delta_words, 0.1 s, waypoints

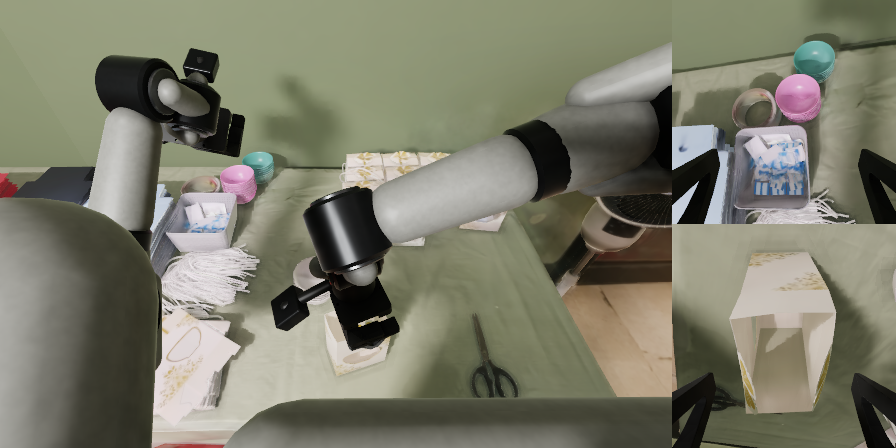R 37 446 256, 17 98 5, -31 0 95, 89. L -227 302 526, -13 66 74, 98 21 -2, 90. Base. Camera 566, 0 70 71, 100 0 0

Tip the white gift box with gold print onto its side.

R left 9 down 14 near 1 tipaway 1 tipright 2 L right 1 up 1 tipaway 0 B500500500
